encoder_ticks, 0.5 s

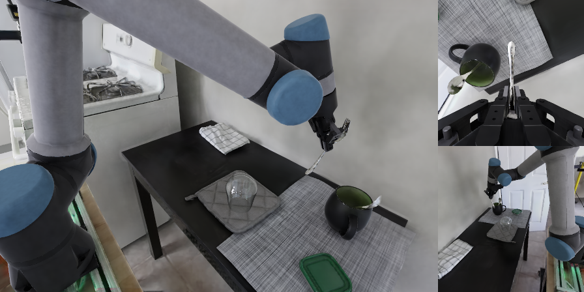R joints -214 -74 103 -144 -90 -183, 622 -251 226, 36 -23 -91, 50 86 -2, 7. Camera 98 -436 509, 55 65 -53, 77 -64 2
-383,1210,3216,411,1029,-39,7

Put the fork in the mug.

-430,1295,3238,145,973,65,0
